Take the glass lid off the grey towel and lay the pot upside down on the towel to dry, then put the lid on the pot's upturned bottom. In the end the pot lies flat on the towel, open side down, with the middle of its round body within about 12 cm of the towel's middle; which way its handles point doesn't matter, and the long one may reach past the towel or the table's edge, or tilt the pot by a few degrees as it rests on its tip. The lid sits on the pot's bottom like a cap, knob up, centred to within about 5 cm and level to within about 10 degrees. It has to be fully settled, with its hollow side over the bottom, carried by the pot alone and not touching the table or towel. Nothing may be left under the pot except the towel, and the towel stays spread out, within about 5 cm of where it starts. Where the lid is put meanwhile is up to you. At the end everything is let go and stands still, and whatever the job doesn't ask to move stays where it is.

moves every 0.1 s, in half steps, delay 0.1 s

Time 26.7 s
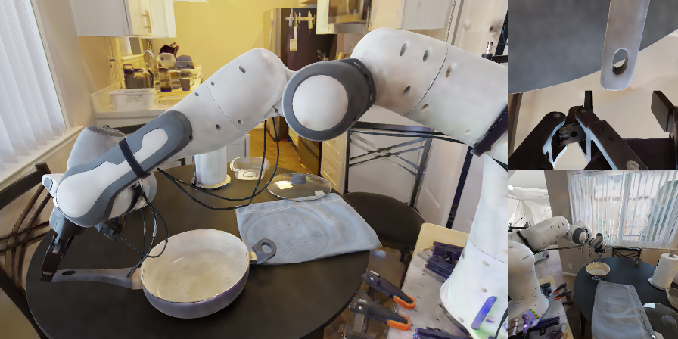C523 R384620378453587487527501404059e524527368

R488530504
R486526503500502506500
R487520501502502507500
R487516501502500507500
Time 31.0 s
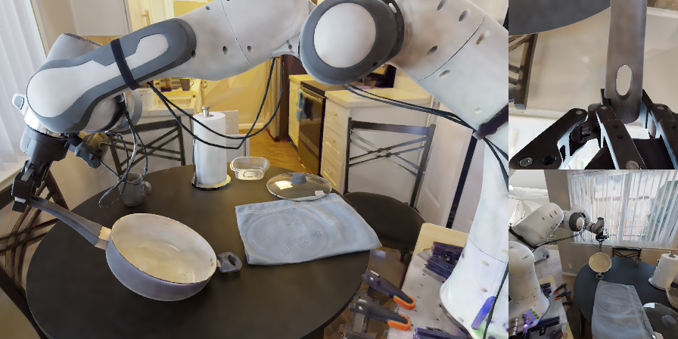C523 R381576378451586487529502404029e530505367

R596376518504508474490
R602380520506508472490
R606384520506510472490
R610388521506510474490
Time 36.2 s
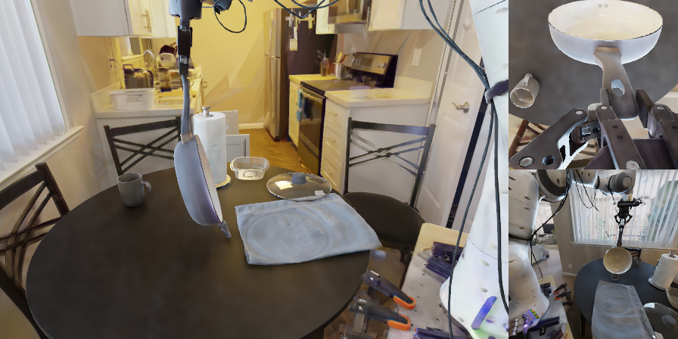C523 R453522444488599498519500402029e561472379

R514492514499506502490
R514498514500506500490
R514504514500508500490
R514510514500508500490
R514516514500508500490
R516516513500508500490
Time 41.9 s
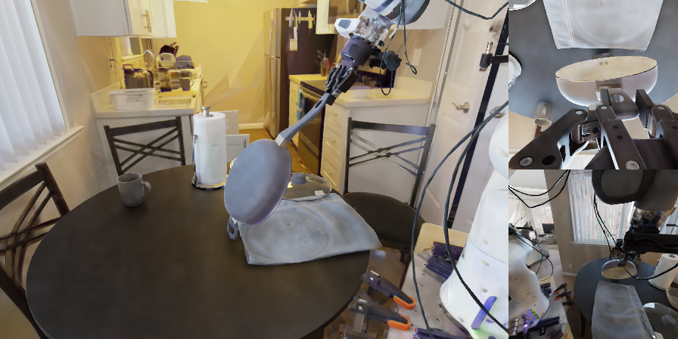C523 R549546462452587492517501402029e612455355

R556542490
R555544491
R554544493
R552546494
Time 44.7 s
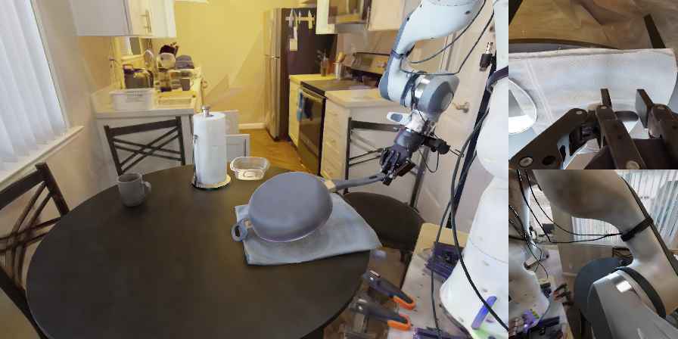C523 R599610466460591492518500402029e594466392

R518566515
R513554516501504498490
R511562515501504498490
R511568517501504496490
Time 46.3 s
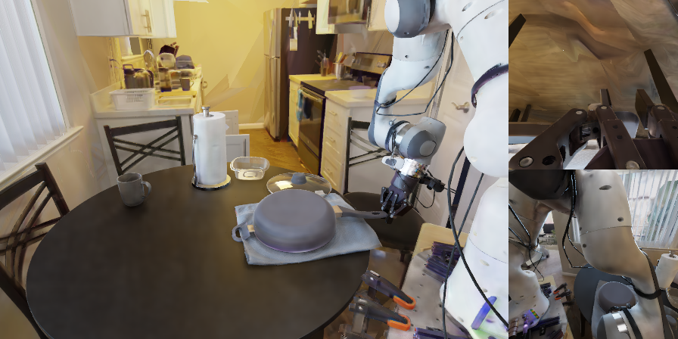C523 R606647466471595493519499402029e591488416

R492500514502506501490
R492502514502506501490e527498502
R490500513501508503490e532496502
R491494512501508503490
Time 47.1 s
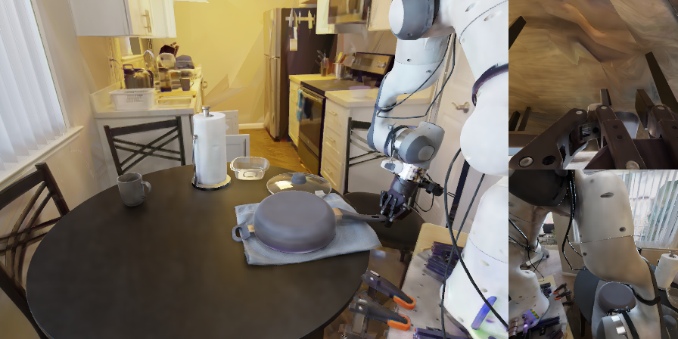C523 R607650466471596494519499402029e594489417

R491480512501508503490
R492482510500508504490
R493482508499506504490
R494486504
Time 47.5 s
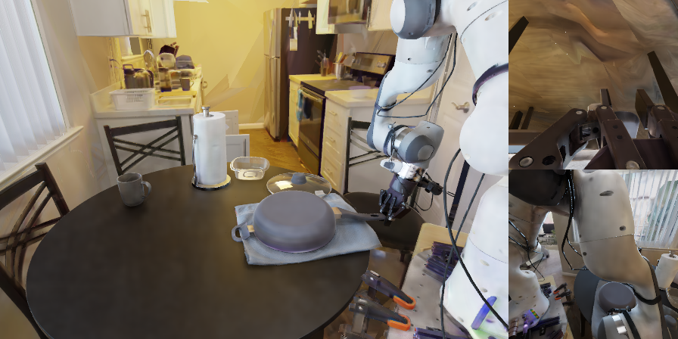C523 R606649468471596494518500402029e595489417

R496490500
R495494496
R496498494
R497500492
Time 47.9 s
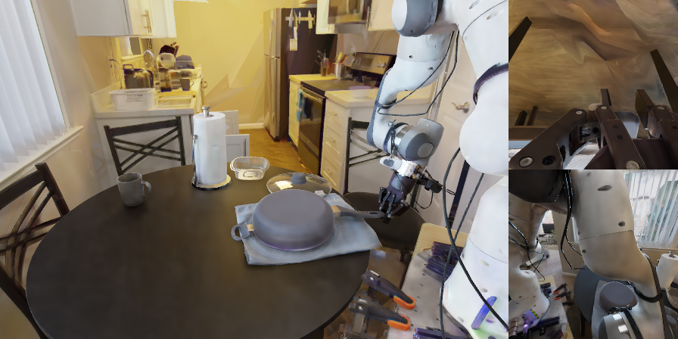C523 R606648469471596495516500401029e595488417

R497500492
R498500493
R498500495
R498500495
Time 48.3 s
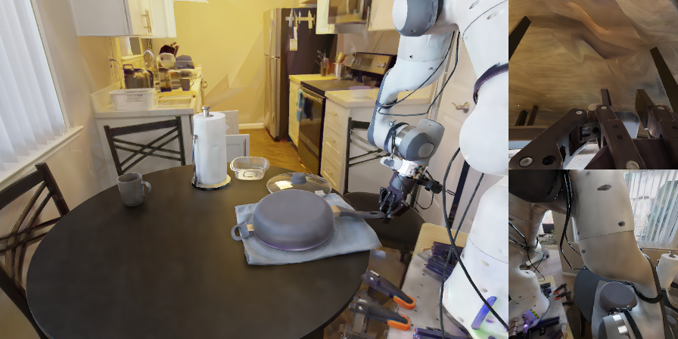C523 R606648469470595495515499401029e596488417

R498500495
hold
hold
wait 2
R501500498501498498522
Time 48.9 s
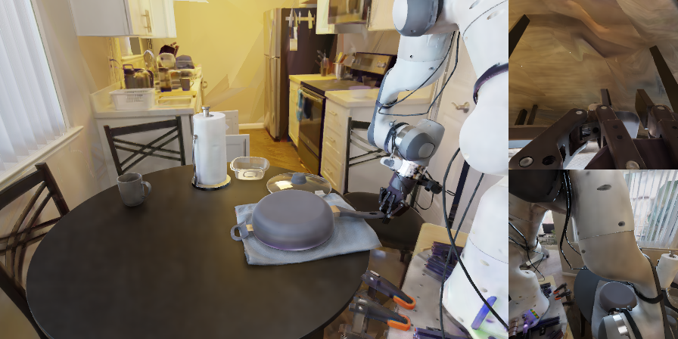C523 R605648468469595494515499401029e596488417

R501500498501498498522
R501500498501498498522
R503502497501498498515
R507506494501500498505
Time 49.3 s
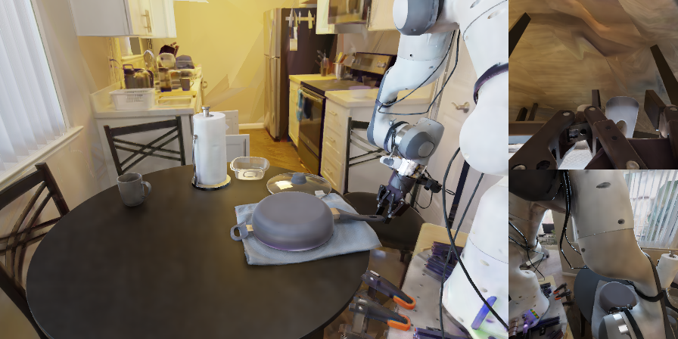C523 R604647469469595495516500401049e596487416

R507508492
R508508497
R506508500
R503506503
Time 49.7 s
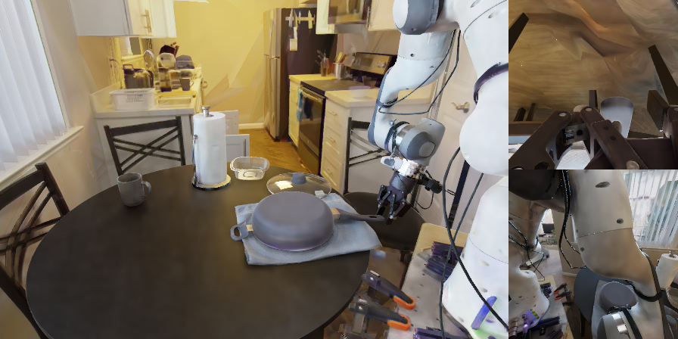C523 R605647468469595494516499401051e595487416

R502506505
R502506505
R502506505
R508476507
R513446510
R498404523500504496500
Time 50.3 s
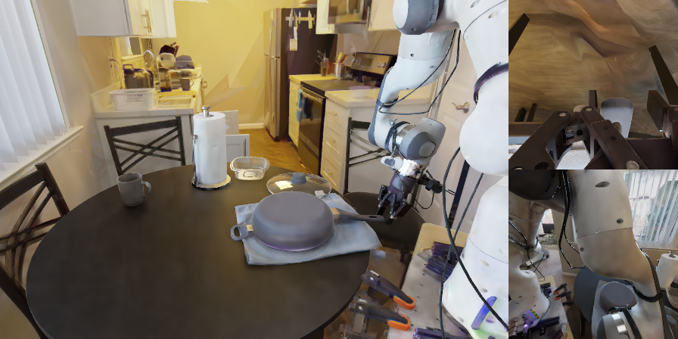C523 R605647468469595495516499401051e595487416

R478370530498508493500
R435366541497514492510
R404376548497516492510
R396412545495516491513
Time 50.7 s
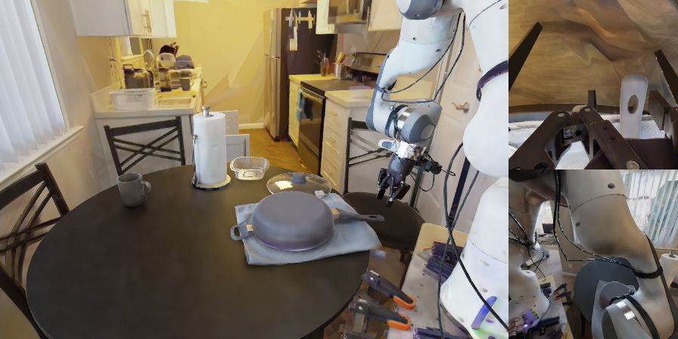C523 R604632476475597498513501401058e592480409

R406446543493516491505
R424470546493516491500e471502493
R456486536492512493500e483508504
R461492545495512491506
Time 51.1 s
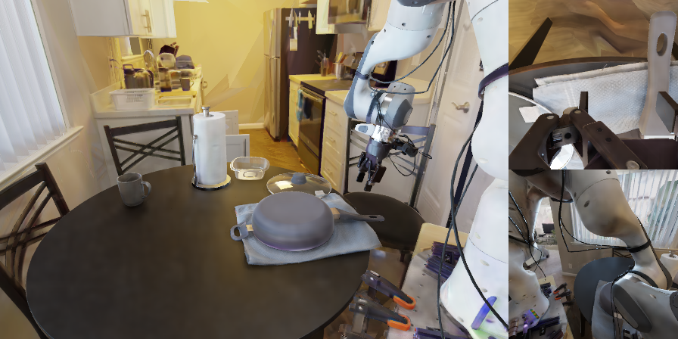C523 R588622483478598499507501400067e586476403

R455500555495512491506
R440502565495514490500
R449508553495510491500
R447510554493510491505
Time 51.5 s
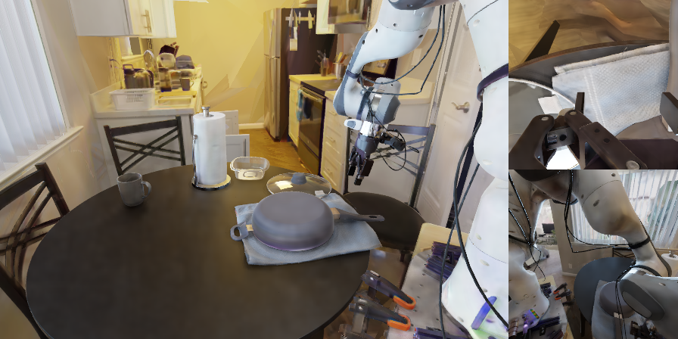C523 R582620490481598501501501400073e583477404

R447512559493512491505
R441510567492514488500
R455508553493510491500
R452510556494510489505
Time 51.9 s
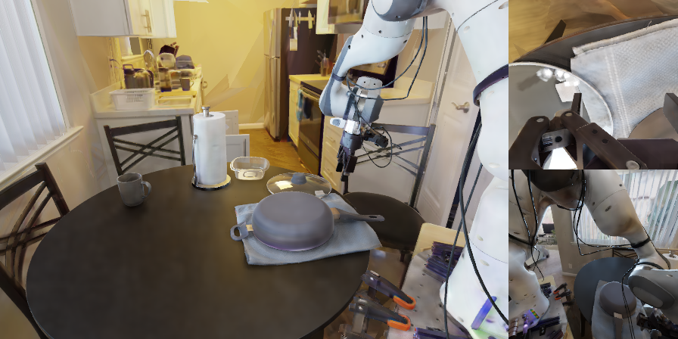C523 R573620498484599502497501400078e578481406

R451512560492512488505
R443510568492514486505
R457510556494510489500
R454514557494510487505
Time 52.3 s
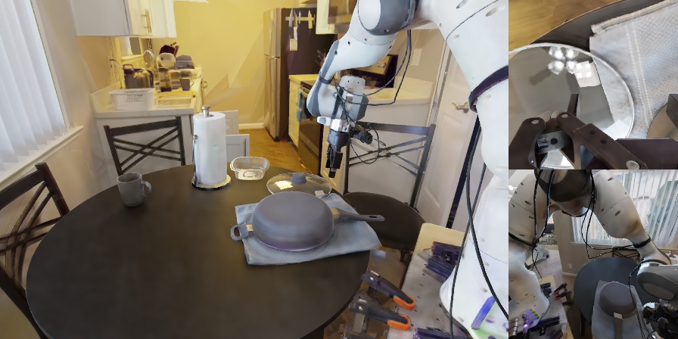C523 R565620505487599501493500400083e574486408

R453516561492512486505
R445514569493514484505
R458514557494510487500
R456518558494510487500
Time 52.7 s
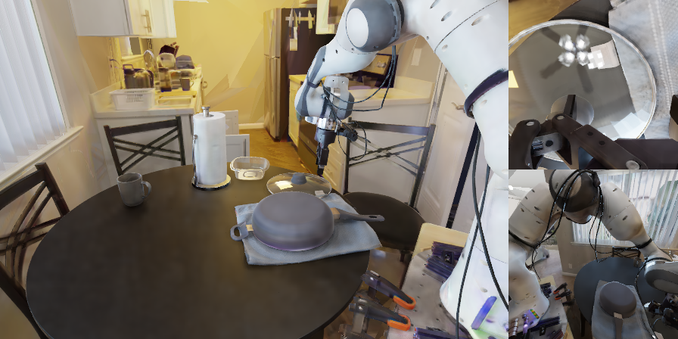C523 R556621513490600501488500401088e569493411

R459520555494512487500
R461520556495512485500
R464518553495510485500
R475518542494508487500
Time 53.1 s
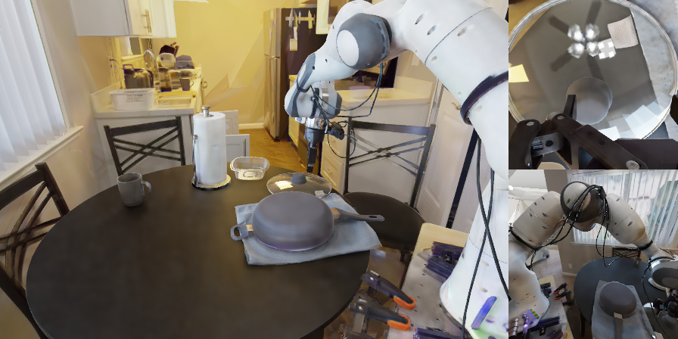C523 R549622520493600501484500401088e565501414

R482518536496508488500
R488516532496508488500
R490514526495508490500
R491512524495506490500
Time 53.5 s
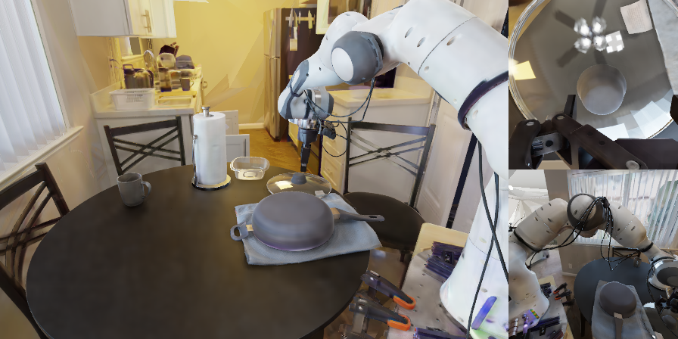C523 R544624525496600501482500402088e564507416

R492512520495506490500
R495510519495506490500
R496510520495508490500
R500510517497506492500
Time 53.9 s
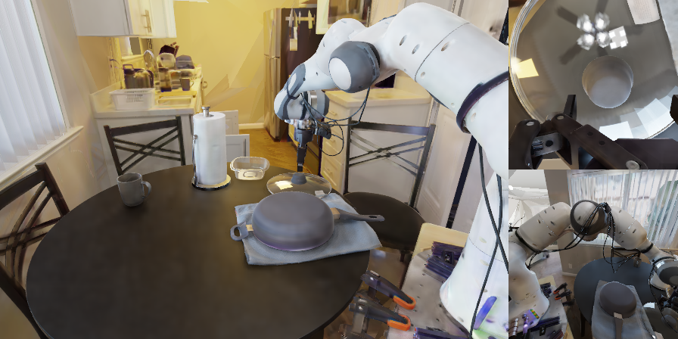C523 R542624527497600501481500402088e563511418

R503510514497506492500
R507508509497506492500
R510506506494506493500
R511504504494504493500
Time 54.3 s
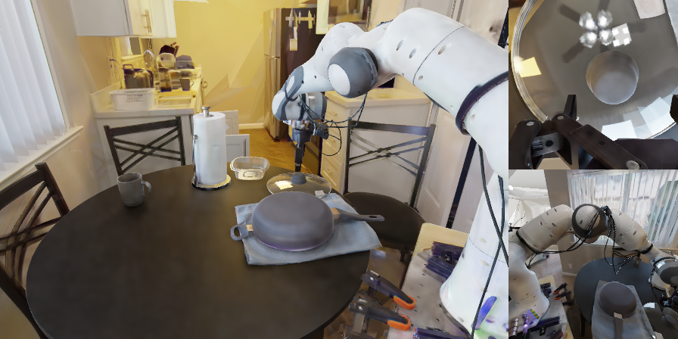C523 R540625528498600501480501402088e563514418

R511504504496504494500
R509504506498504495500
R505504504
hold
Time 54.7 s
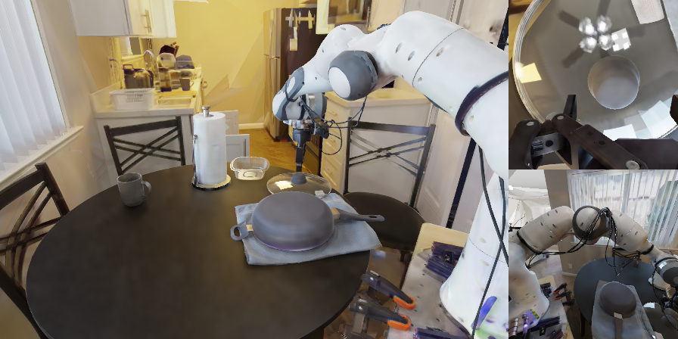C523 R542625529500600500478500402088e563515419

hold
hold
hold
hold
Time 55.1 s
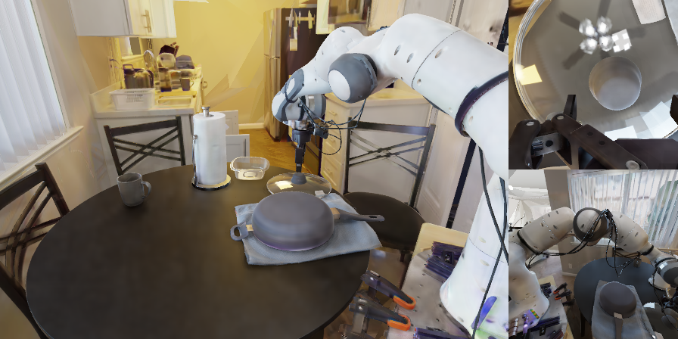C523 R542626529501600499478500402088e563517420

hold
R501516498
R500532500
R499538502
R497542503
R493538506
R493532508
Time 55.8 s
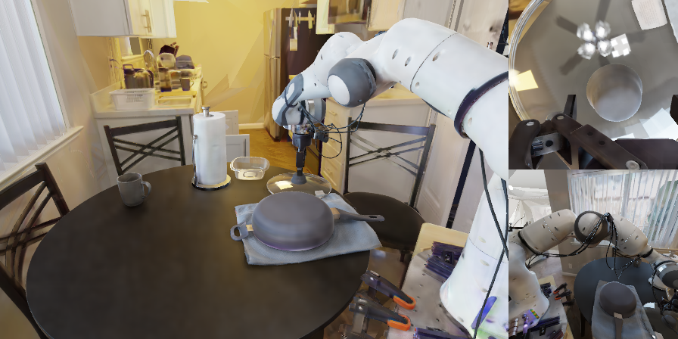C523 R543631528502600498478499402088e563519420

R490522509
R489520511504500506500
R487520512504502506500
R487522512504502506500
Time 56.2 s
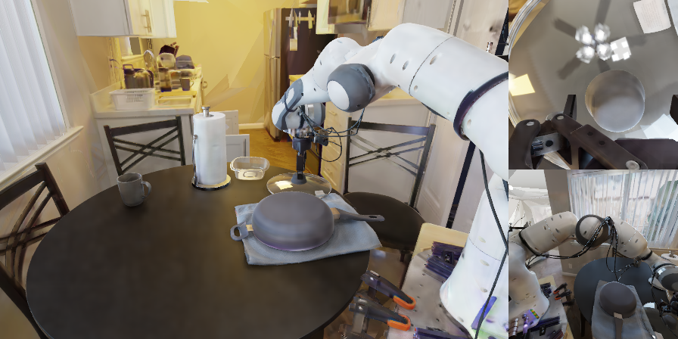C523 R543634528503600497479498402088e563521421

R487522510504502506500
R487520510504500506500
R487514510504500506500
R487510512506500507500
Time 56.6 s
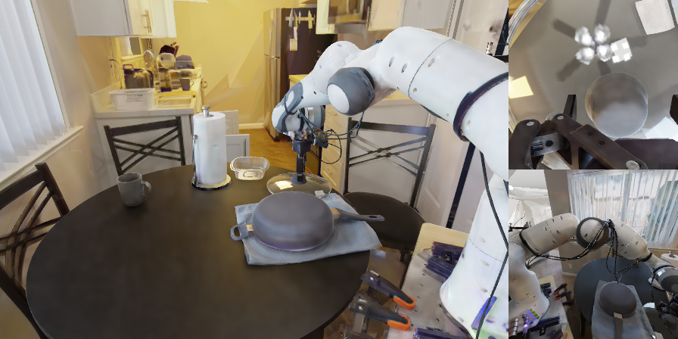C523 R543636528503600497478498402088e563523421

R487506512506502507500
R487506512506502507500
R487506510506502507460
R487506510506502507460
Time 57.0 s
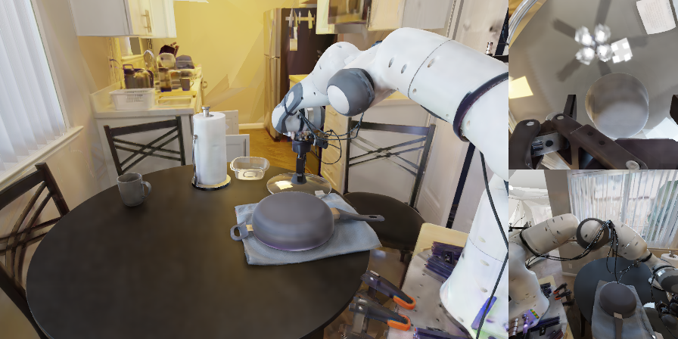C523 R543636528503600497478498402087e563524421

R489506506504502506460
R494504504502500505460
R497502501501500503460
R500500500500500500460
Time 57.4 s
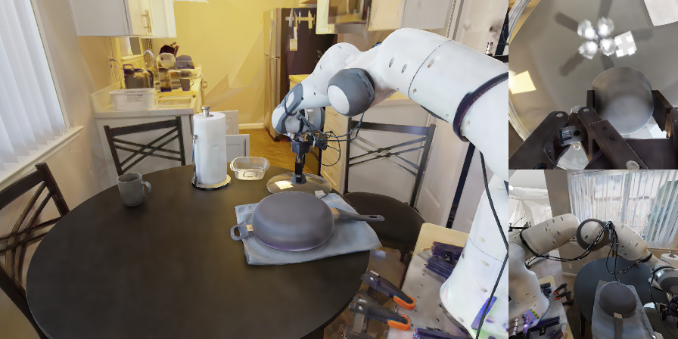C523 R542637529501600499478500403055e564524421

R500500500500498500460
R500500500500498500460
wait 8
R500480500
R500460500
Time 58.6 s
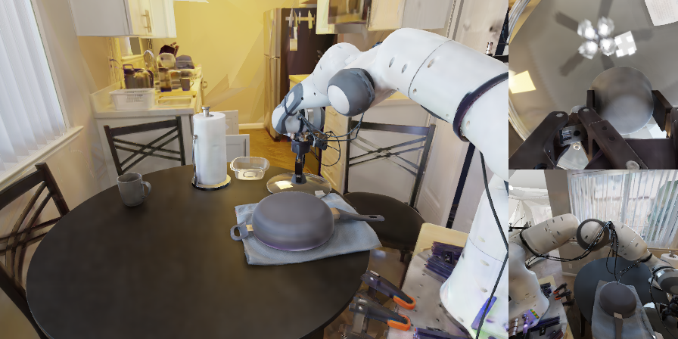C523 R542637529501600499478500402055e564524421

R500420496
R498380493
R496346466
R501364460
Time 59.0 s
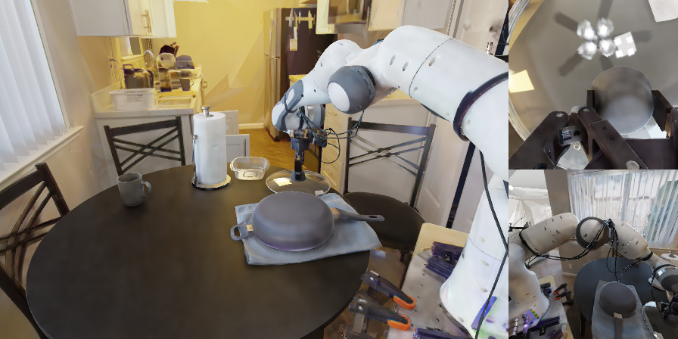C523 R541632531500600501479501402055e564521421

R500362429494502498490
R502390402493502497490
R503412383491502494490
R502426374493504495490
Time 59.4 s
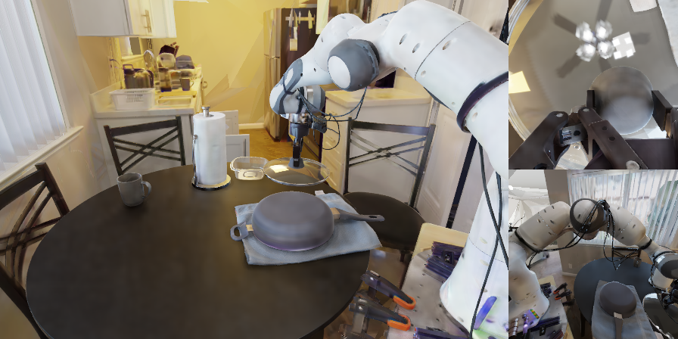C523 R538618526498600502479501402055e562508415

R501442371495504496490
R501452371497504497490
R503456372
R505458373500504496490
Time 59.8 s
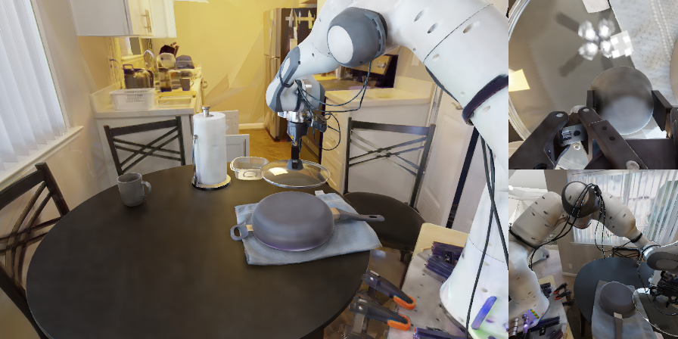C523 R535615511499600500480499402055e558496406

R504458375499506497490
R503458377499508497490e526402422
R503456377501508498490e532406422
R501456378500508500490
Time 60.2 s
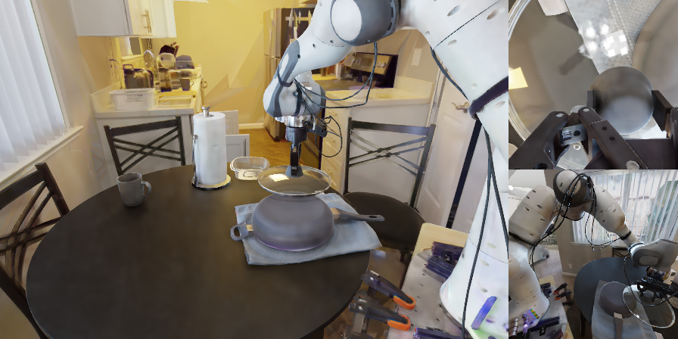C523 R533615498500600499481499402055e557488398

R497458376500506500490
R494460377499506502490
R494462377499506502490
R493462379499508502490
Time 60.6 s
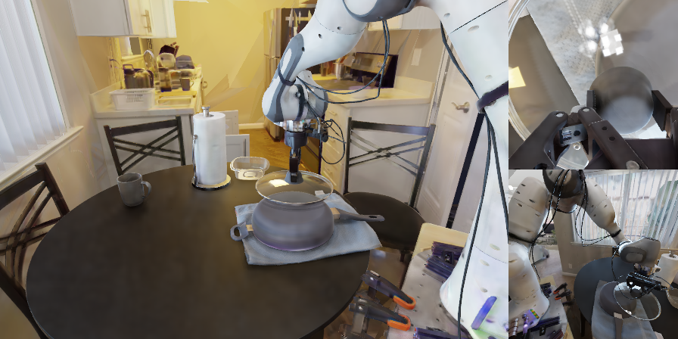C523 R530614481501600500481500402055e559480390

R496470385499508502490
R498476396500506500490
R503480411500506500490
R505480427500506500490
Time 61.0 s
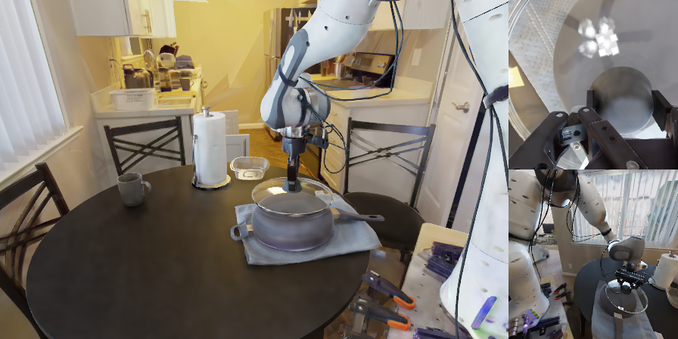C523 R527615467501600499481500402055e560475383

R505478442499508502490
R508482458501508503490
R505484470501508503490
R505488476501506503490
